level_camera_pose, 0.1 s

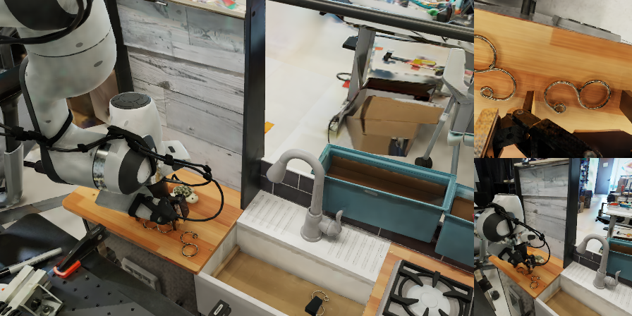R -178 761 670, 1 100 5, -95 0 30, 89. Camera 882, 0 65 76, 100 0 0
R455690417501600505405500530089

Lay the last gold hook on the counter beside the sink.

R459683416501600505405500531088
